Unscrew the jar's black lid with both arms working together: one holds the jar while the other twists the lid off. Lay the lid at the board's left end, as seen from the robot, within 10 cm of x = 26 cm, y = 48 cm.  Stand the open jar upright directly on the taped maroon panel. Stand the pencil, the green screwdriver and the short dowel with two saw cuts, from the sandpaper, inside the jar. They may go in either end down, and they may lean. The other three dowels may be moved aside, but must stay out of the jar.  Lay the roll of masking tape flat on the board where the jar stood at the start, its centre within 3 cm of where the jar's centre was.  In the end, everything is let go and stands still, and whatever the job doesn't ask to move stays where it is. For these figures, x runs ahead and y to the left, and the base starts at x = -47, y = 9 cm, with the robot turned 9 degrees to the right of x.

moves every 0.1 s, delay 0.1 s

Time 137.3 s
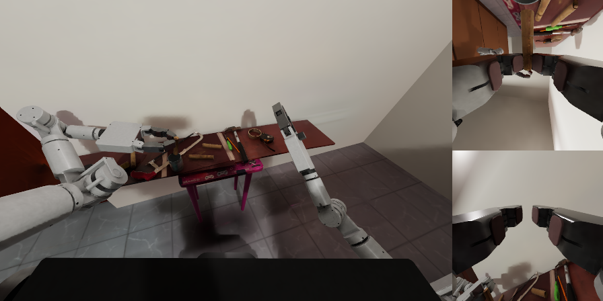C545 R556576392472455585555564553032e640644238 L443610378598520507494496600019e387609310 E500545

L501506499
L501511499
L501510499
L499508499
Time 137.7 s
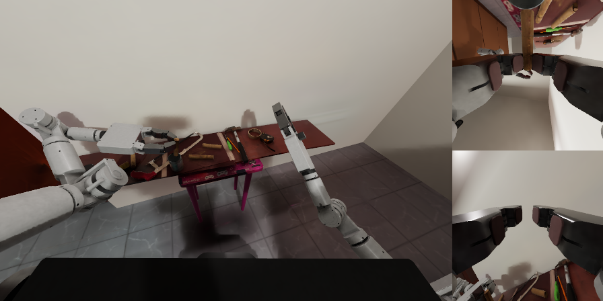C545 R556576392472455585555564553034e640644238 L443612377598520507494495600019e387610309 E500545

L497509499
L497512500
L496514500
L496514499
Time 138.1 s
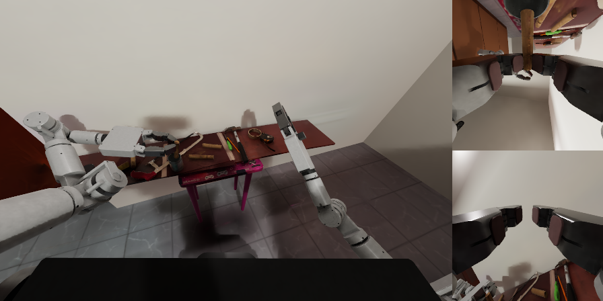C545 R556576392472455585555564553032e640644238 L442616377598519507494495600019e386612308 E500545

L496514499
L498508500
L497508499
L496511499
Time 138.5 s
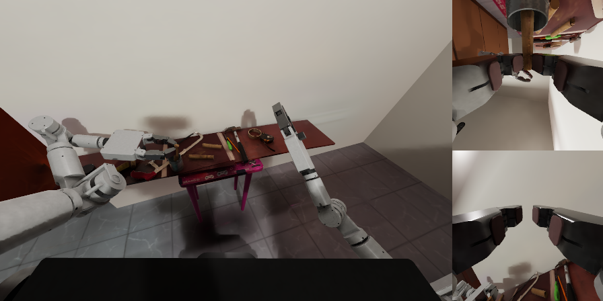C545 R556576392472455585555564553033e640644238 L441621377598519507494495600018e385613307 E500545

L496514500
L496514500
L497508499
L497508499
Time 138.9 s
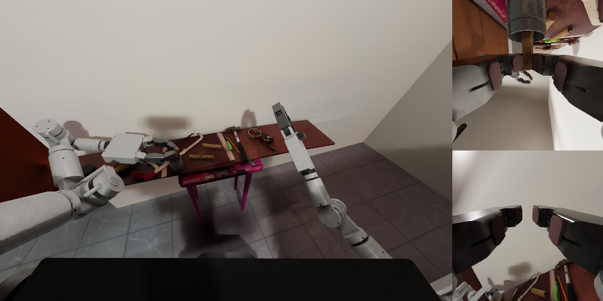C545 R556576392472455585555564553032e640644238 L439626377598519507494495600018e383614306 E500545

L497512500
L498508500
L499504500
L499503500
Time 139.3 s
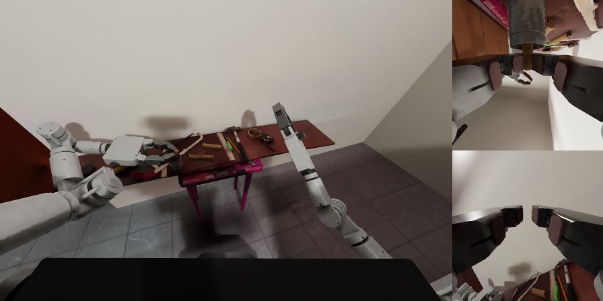C545 R556576392472455585555564553032e640644238 L438630377598519507494495600018e381615305 E500545

L499502500
hold
L500500500500499500529
L500500500500499501529
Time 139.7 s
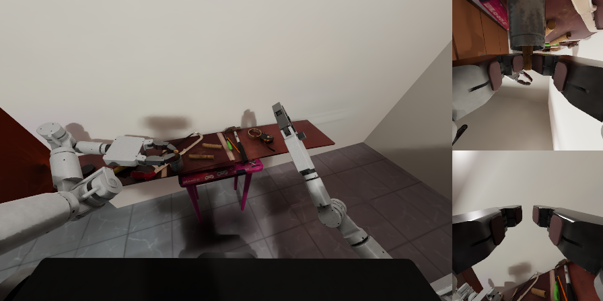C545 R556576392472455585555564553033e640644238 L438630377598520507493495600028e381615305 E500545

L500500500500500500509
hold
hold
hold
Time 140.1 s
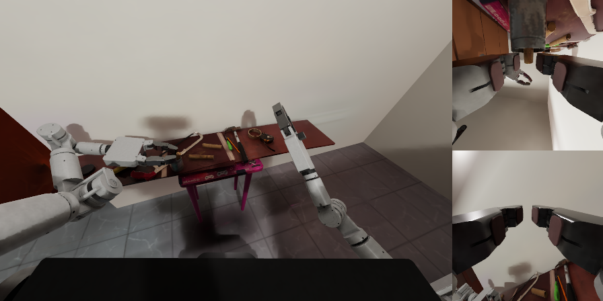C545 R556576392472455585555564553032e640644238 L438631377598520508493496600047e381616304 E500545

hold
hold
hold
hold
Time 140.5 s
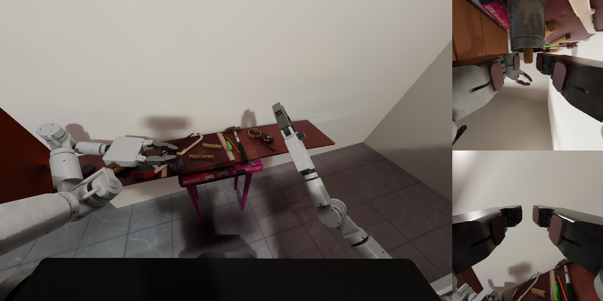C545 R556576392472455585555564553034e640644238 L438631377598520508493496600046e381616304 E500545

hold
L500500499500500500505
hold
hold
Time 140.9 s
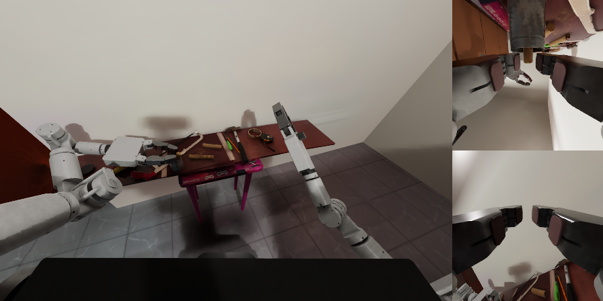C545 R556576392472455585555564553032e640644238 L438631377598520508493495600044e381616304 E500545

L500500500500500500505
hold
hold
L500499500500500500506
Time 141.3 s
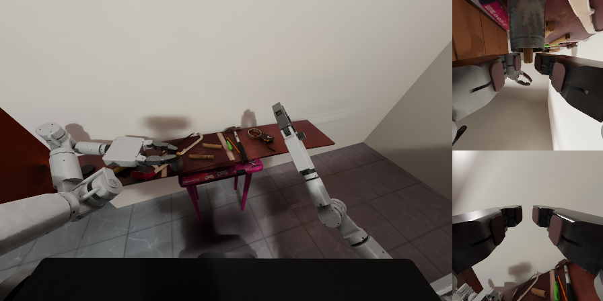C545 R556576392472455585555564553034e640644238 L438631377598520508493495600044e381616304 E500545

hold
hold
L500500500500500500505
hold
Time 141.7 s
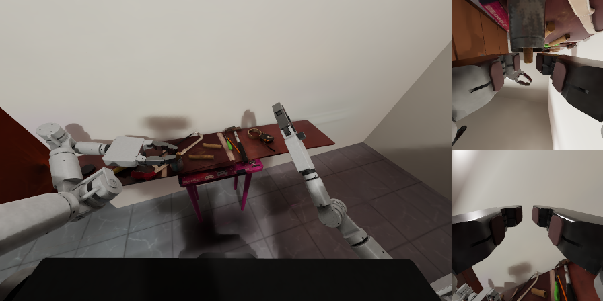C545 R556576392472455585555564553032e640644238 L438631377598520508493495600047e381616304 E500545

hold
hold
hold
hold
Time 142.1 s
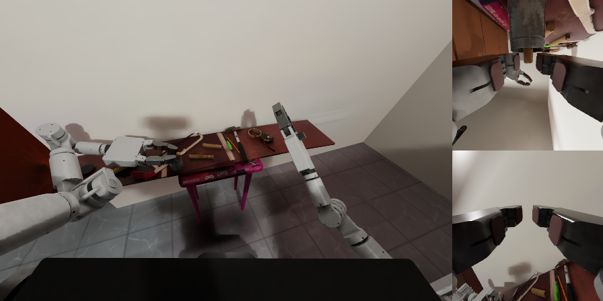C545 R556576392472455585555564553033e640644238 L438631377598520508493495600045e381616304 E500545

hold
hold
hold
hold
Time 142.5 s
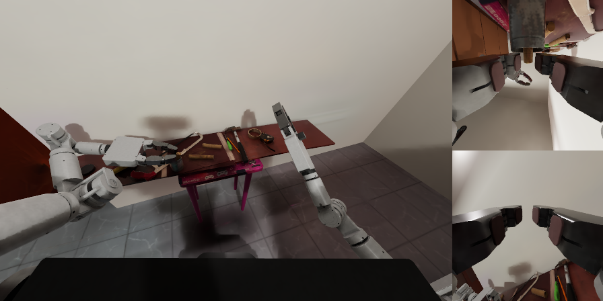C545 R556576392472455585555564553034e640644238 L438631377598520508493495600042e381616304 E500545

hold
hold
hold
hold
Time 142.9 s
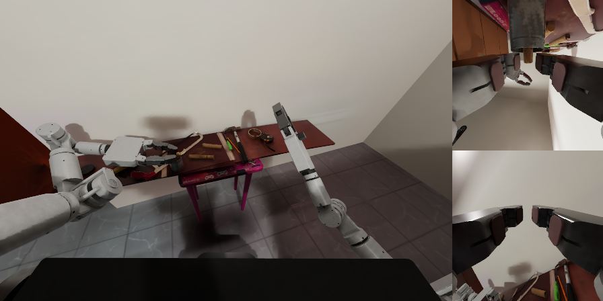C545 R556576392472455585555564553032e640644238 L438631377598520508493495600046e381616304 E500545

hold
hold
hold
hold
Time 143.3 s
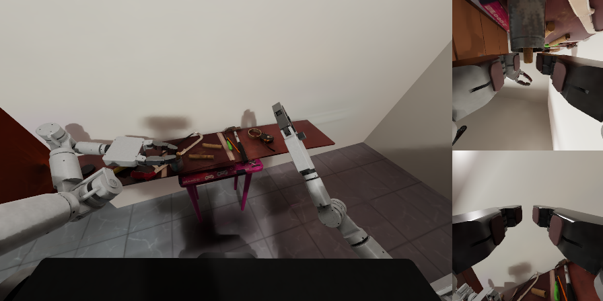C545 R556576392472455585555564553032e640644238 L438631377598520508493495600046e381616304 E500545

hold
L500500500500500500505
hold
hold
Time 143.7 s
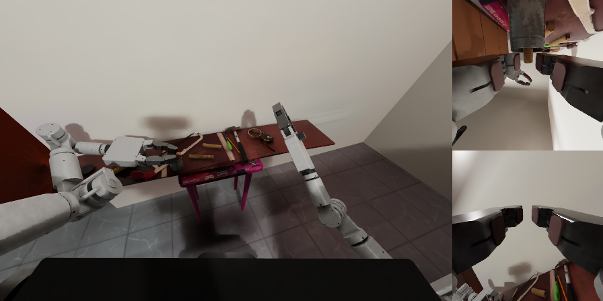C545 R556576392472455585555564553032e640644238 L438631377598520508493495600044e381615304 E500545

L495496500500500500505
L490493499
L488492499
L489492499500500500506
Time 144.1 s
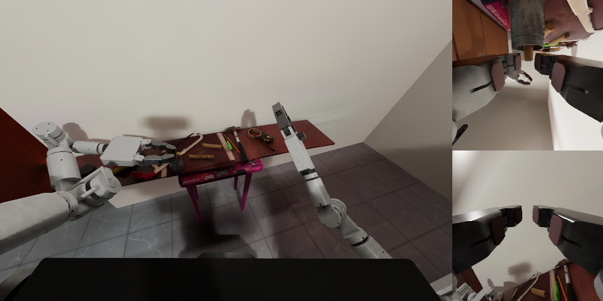C545 R556576392472455585555564553033e640644238 L436629376598520508493495600044e380615305 E500545

L489492500
L488492500
L488491499500500501505
L489492499
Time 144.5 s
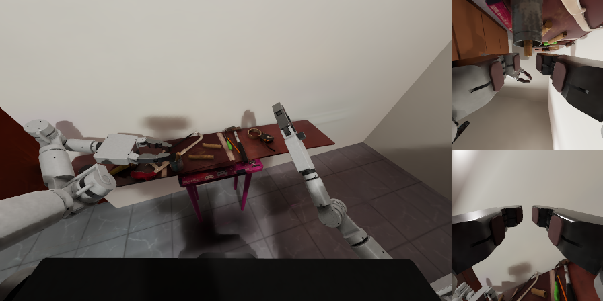C545 R556576392472455585555564553031e640644238 L431626376598520508493495600047e376612306 E500545

L494495500
L498498500
hold
hold
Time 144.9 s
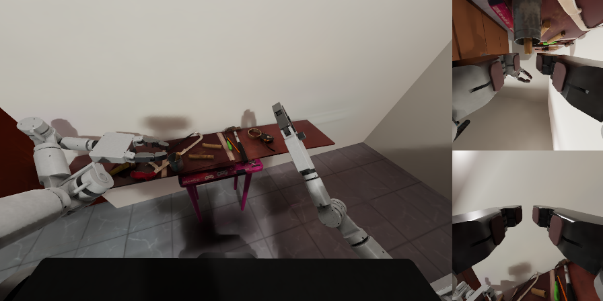C545 R556576392472455585555564553034e640644238 L429624376597521508493495600048e375611306 E500545

hold
hold
hold
hold
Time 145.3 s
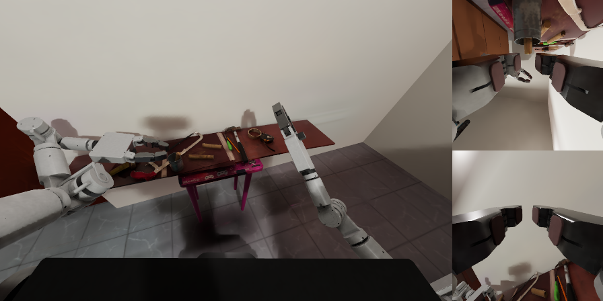C545 R556576392472455585555564553032e640644238 L429624376597521508493495600044e375611306 E500545

hold
hold
hold
L500500500500500500505
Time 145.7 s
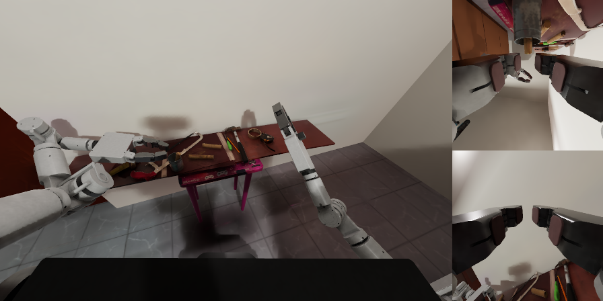C545 R556576392472455585555564553033e640644238 L429624376597521508493495600045e375611306 E500545

hold
hold
L500500500500500500506
hold
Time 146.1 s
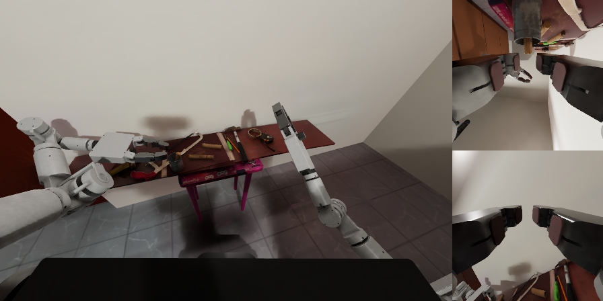C545 R556576392472455585555564553032e640644238 L429624376597521508493495600047e375611306 E500545

hold
L500500500500500500506
hold
hold
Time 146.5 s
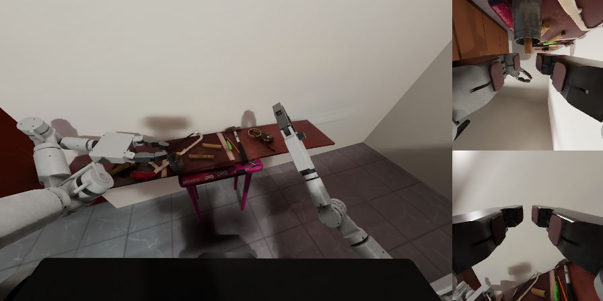C545 R556576392472455585555564553032e640644238 L429624376597521508493495600044e375611306 E500545

L500499500500500500505
hold
hold
hold
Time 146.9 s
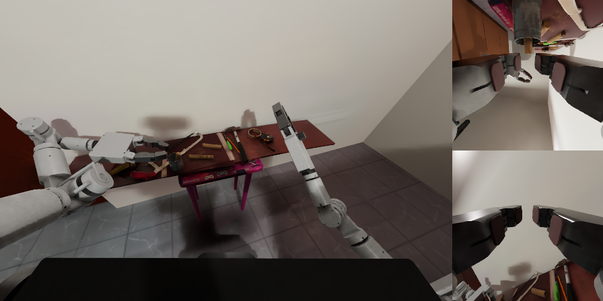C545 R556576392472455585555564553033e640644238 L429624376597521508493495600044e375611306 E500545

hold
hold
hold
hold
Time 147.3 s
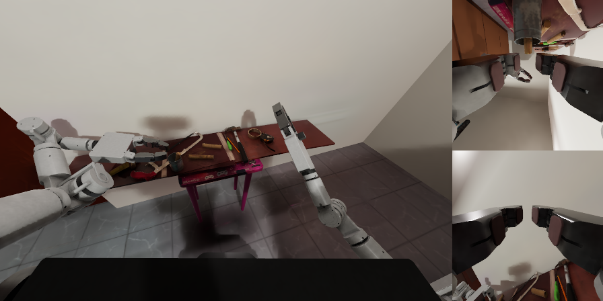C545 R556576392472455585555564553032e640644238 L429624376597521508493495600047e375611306 E500545

hold
hold
hold
hold
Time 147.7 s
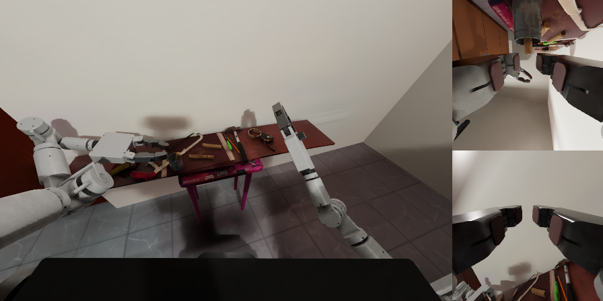C545 R556576392472455585555564553034e640644238 L429624376597521508493495600045e375611306 E500545

hold
hold
hold
hold
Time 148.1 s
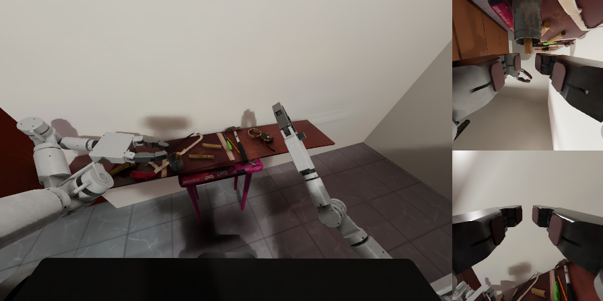C545 R556576392472455585555564553031e640644238 L429624376597521508493495600044e375611306 E500545

hold
hold
hold
L500500500500500500505
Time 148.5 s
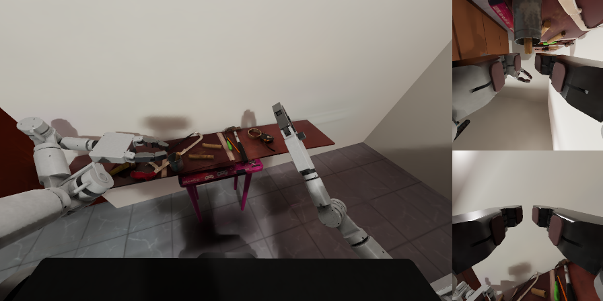C545 R556576392472455585555564553033e640644238 L429624376597521508493495600045e375611306 E500545

hold
hold
L500500501500500499505
hold
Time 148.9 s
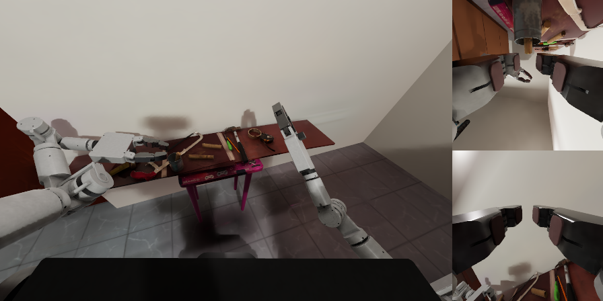C545 R556576392472455585555564553032e640644238 L429624376598521507493496600047e375611306 E500545

hold
L500500500500500500505
hold
hold
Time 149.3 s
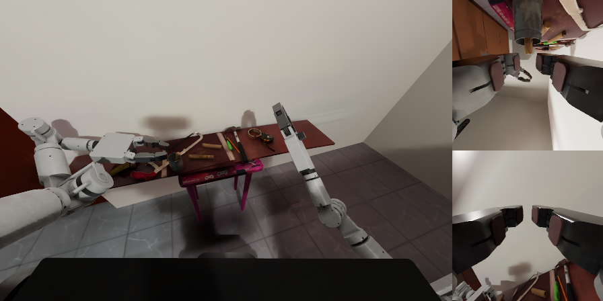C545 R556576392472455585555564553032e640644238 L429625376598520507493496600044e374611306 E500545

hold
hold
hold
hold
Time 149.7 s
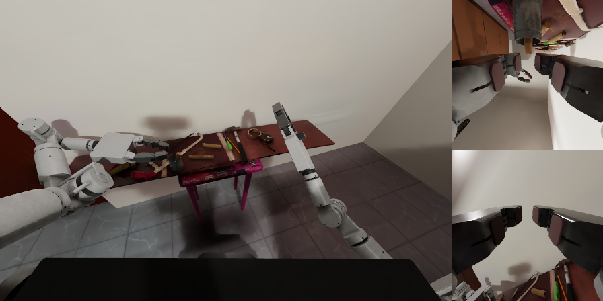C545 R556576392472455585555564553033e640644238 L429625376598520507493496600044e374611306 E500545

hold
hold
hold
hold
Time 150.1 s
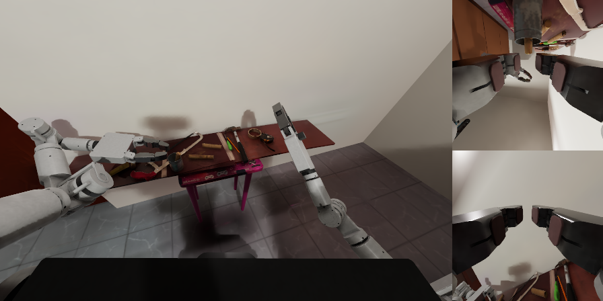C545 R556576392472455585555564553030e640644238 L429625376598520507493496600045e374611306 E500545

hold
hold
hold
hold
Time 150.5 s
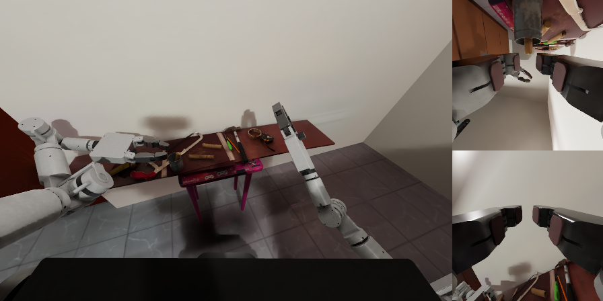C545 R556576392472455585555564553034e640644238 L429625376598520507493496600047e374611306 E500545

hold
L500499500500500500505
hold
hold
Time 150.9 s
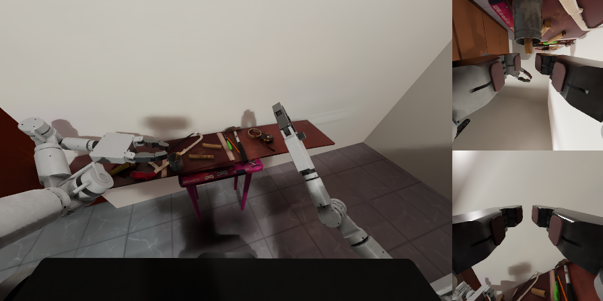C545 R556576392472455585555564553032e640644238 L429625376598520507493496600043e374611306 E500545

hold
hold
hold
L500500500500500500505
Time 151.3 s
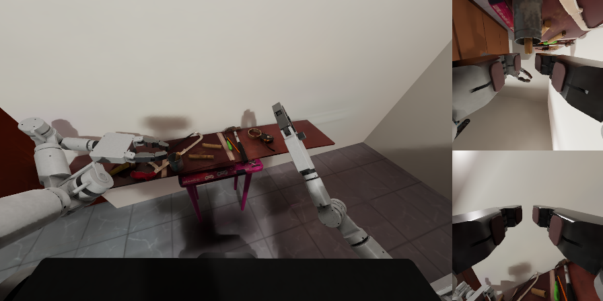C545 R556576392472455585555564553034e640644238 L429624376598520507493496600045e374611306 E500545

hold
hold
L500500500500500500505
hold
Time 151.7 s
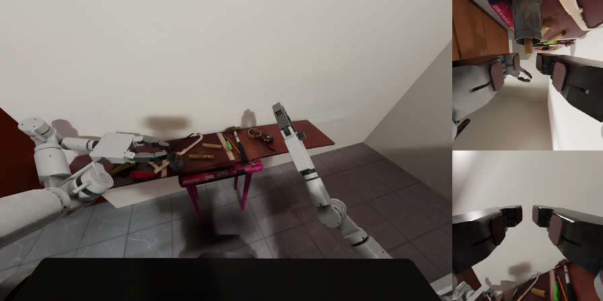C545 R556576392472455585555564553032e640644238 L429624376598520507493496600047e374611306 E500545

hold
L500500500500500500506
hold
hold
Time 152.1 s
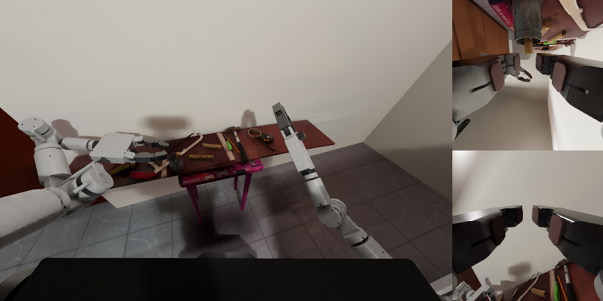C545 R556576392472455585555564553033e640644238 L429624376598520507493496600043e374611306 E500545

L500499500500500500506
hold
hold
L500500500500500500505
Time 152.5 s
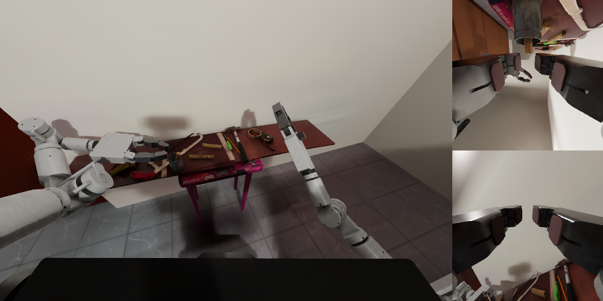C545 R556576392472455585555564553034e640644238 L429624376598520507493496600042e374611306 E500545

hold
hold
L500500500500500500505
hold
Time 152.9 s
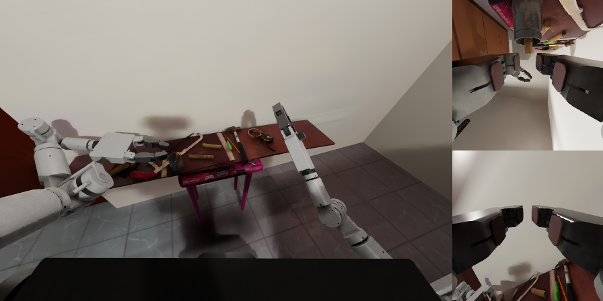C545 R556576392472455585555564553032e640644238 L429624376598520507493496600047e374611306 E500545

hold
hold
hold
hold
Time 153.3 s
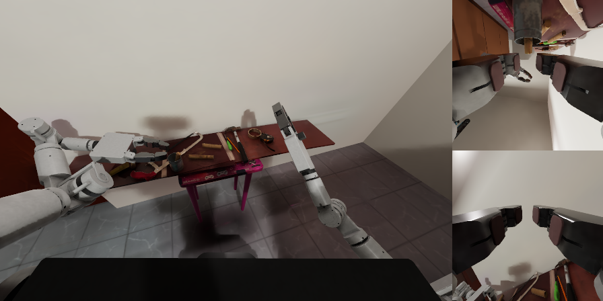C545 R556576392472455585555564553033e640644238 L429624376598520507493496600045e374611306 E500545

hold
hold
hold
hold
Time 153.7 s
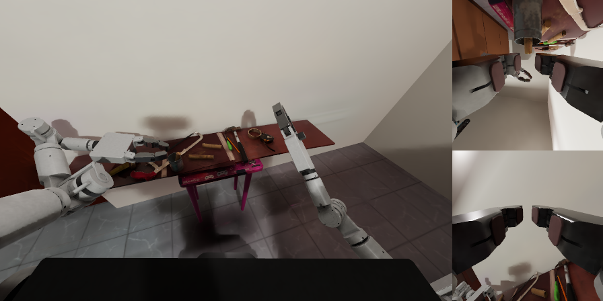C545 R556576392472455585555564553032e640644238 L429624376598520507493496600043e374611306 E500545

hold
hold
hold
L500500500500500500505
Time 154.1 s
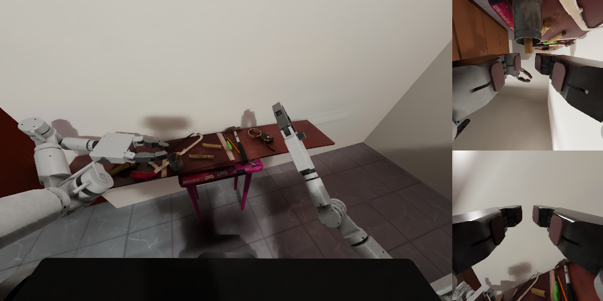C545 R556576392472455585555564553034e640644238 L429624376598520507493496600045e374611306 E500545

hold
hold
L500499500500500500505
hold
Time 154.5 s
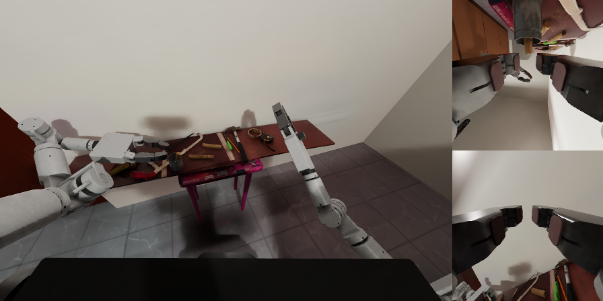C545 R556576392472455585555564553032e640644238 L429624376598520507493496600046e374611306 E500545

B501505504
L500500500500500500505 B503509509
B505514512
B507517515
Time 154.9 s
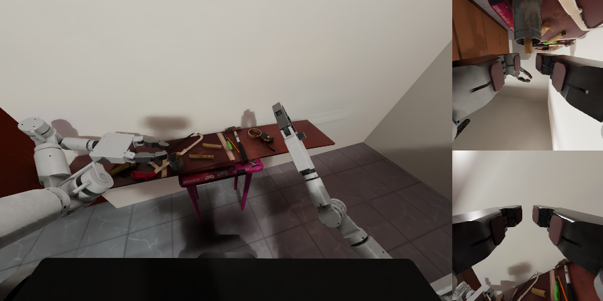C544 R555575394471455584555564554034e641643241 L429623376598520509492496600043e375610305 E500545

L500500500500500500506 B508519516
B508519517
B508519518
L500499500500500500506 B508519518
